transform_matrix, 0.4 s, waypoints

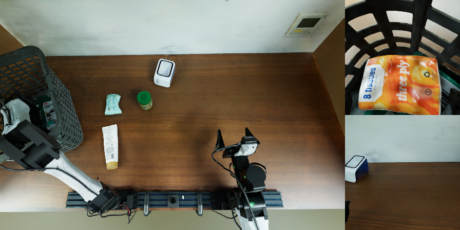R 244 -227 186, 99 9 -7, 9 -99 -6, 100. L 220 590 72, -53 24 -81, 47 88 -5, 95. Camera 49 -7 860, 37 1 -93, 0 -100 -2
right matrix: 0.072 0.090 0.993 0.244 -0.057 -0.994 0.095 -0.227 0.996 -0.063 -0.066 0.186; gripper: 0.100
left matrix: -0.703 0.470 -0.533 0.220 0.406 0.882 0.242 0.590 0.584 -0.046 -0.811 0.072; gripper: 0.095

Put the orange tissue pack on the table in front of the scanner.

right matrix: 0.070 0.090 0.993 0.244 -0.058 -0.994 0.094 -0.227 0.996 -0.065 -0.065 0.186
left matrix: -0.701 0.472 -0.534 0.216 0.412 0.880 0.237 0.591 0.582 -0.053 -0.811 0.063; gripper: 0.096
